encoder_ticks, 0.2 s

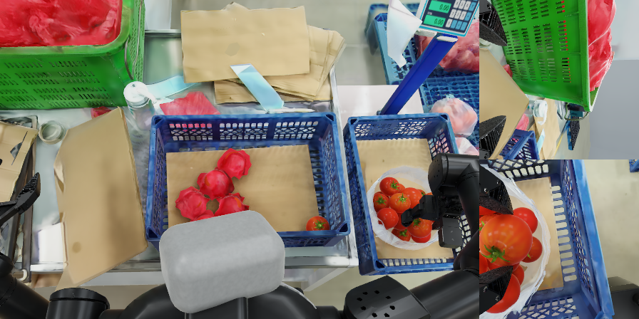R joints -56 -66 74 -58 97 -73 -2, 298 -576 157, -13 -1 -99, 14 99 -3, 71. L joints 0 10 60 -137 -10 57 -88, 377 455 509, 90 -34 -26, -35 -94 1, 92. Camera 12 -26 1397, 38 -1 -92, -2 -100 1
1411,1300,2888,1390,3150,1217,2030,71,2053,2167,2728,486,1936,2700,1045,92

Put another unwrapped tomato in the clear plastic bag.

1418,1310,2894,1405,3159,1229,2021,67,2053,2167,2728,486,1936,2700,1045,92
